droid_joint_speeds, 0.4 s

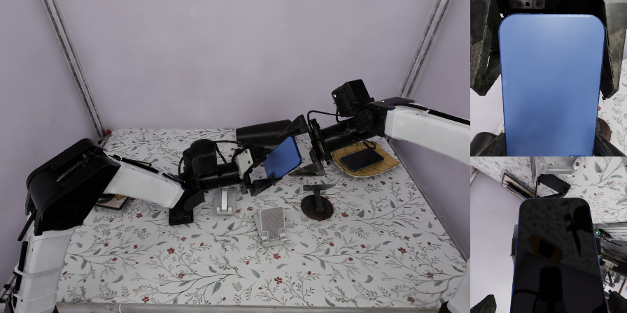R joints 22 103 88 -40 -58 99, 340 -106 239, -3 90 -44, -84 -26 -48, 94. L joints -46 122 71 51 27 27, 349 -73 195, 29 -96 0, -85 -25 -46, 72. Camera -172 1 668, 76 3 -65, 3 -100 -1

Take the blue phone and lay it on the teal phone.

[0.00, 0.00, -0.01, 0.01, 0.01, 0.01, 0.00, 0.00, 0.00, -0.01, 0.01, 0.00, 0.00, 0.68]
